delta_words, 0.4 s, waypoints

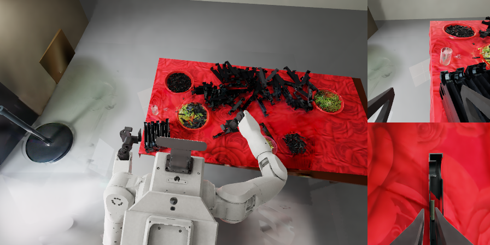R 344 1420 646, -38 91 -15, -37 -1 93, 14. L -305 1275 593, 10 34 93, 99 1 -11, 89. Camera 1482, 2 89 45, 100 -2 0

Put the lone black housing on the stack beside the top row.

R left 3 down 1 near 1 tipaway 0 open 2 L left 3 down 1 tipaway 0
